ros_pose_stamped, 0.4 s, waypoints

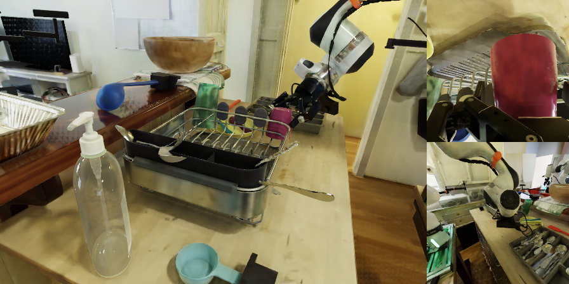R 522 -146 104, 43 67 -60, -81 58 6, 84. Camera 408 601 389, 36 -82 -44, -91 -42 3
pose: {position: {x: 0.5224, y: -0.1465, z: 0.1039}, orientation: {x: -0.397, y: 0.801, z: 0.229, w: 0.384}}
gripper: {position: 0.0842}

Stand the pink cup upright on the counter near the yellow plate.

pose: {position: {x: 0.5216, y: -0.1462, z: 0.1052}, orientation: {x: -0.397, y: 0.801, z: 0.229, w: 0.385}}
gripper: {position: 0.0838}
